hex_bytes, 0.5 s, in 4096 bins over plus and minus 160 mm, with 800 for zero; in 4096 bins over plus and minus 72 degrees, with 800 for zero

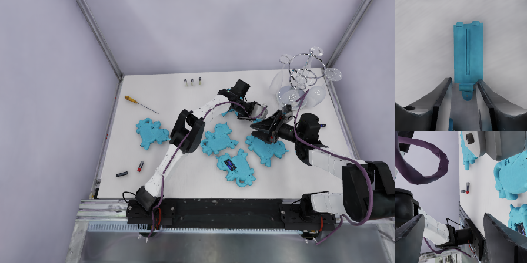R 177 765 431, -81 20 55, 22 97 -2, 57. L 211 911 578, 75 66 -9, -39 33 -86, 24. Camera 934, -6 87 49, 100 6 0

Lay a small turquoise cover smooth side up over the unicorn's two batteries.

80080080080080080056B8047FE8027FD7FC804FFF
